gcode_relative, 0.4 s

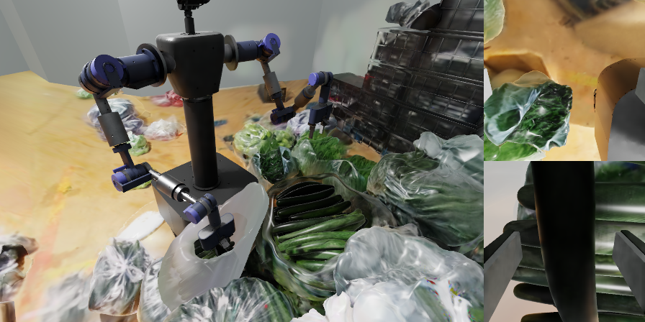R 481 -280 500, 3 10 -99, -6 -99 -10, 56. L 417 463 788, 0 -1 -100, -4 -100 1, 90. Camera 1011 -644 1411, -61 55 -56, 67 74 0

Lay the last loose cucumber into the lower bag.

T1 G91 G1 X-0.1 Y-1.8 Z79.7 A0.0 B0.0 C0.0 S55.4
